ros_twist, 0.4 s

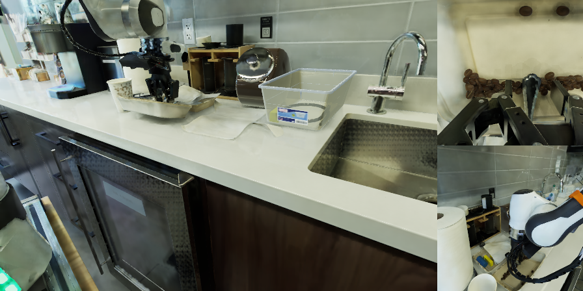R 502 276 35, 0 0 -100, -16 99 0, 48. Camera 80 -450 264, 61 67 -43, 72 -69 -6

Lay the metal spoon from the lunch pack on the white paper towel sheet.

twist: {linear: {x: -0.001, y: 0.000, z: 0.001}, angular: {x: 0.00, y: -0.01, z: 0.00}}
gripper: {position: 0.008}
